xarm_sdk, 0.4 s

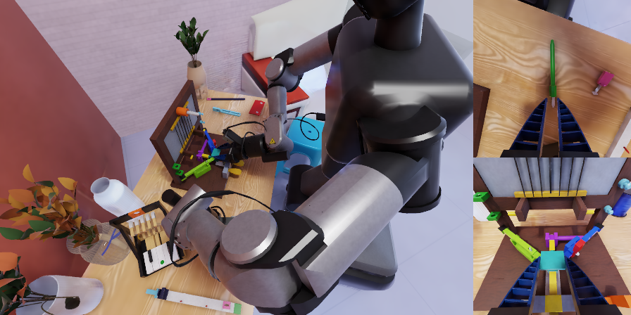R 417 -11 95, 87 -2 -50, -2 -100 0, 42. L 320 308 62, -21 -8 -97, -33 94 -1, 17. Camera 220 458 796, 13 -55 -83, -97 -22 -1
right.set_servo_cartesian([417.4, -11.4, 95.1, -179.9, -60.3, -1.5])
right.set_gripper_position(345)
left.set_servo_cartesian([319.7, 307.6, 61.8, -179.7, -13.2, -160.8])
left.set_gripper_position(143)

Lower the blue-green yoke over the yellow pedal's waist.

right.set_servo_cartesian([415.3, -10.8, 94.1, -179.9, -60.3, -1.5])
right.set_gripper_position(474)
left.set_servo_cartesian([319.6, 307.3, 61.7, -179.7, -13.2, -160.8])
left.set_gripper_position(145)
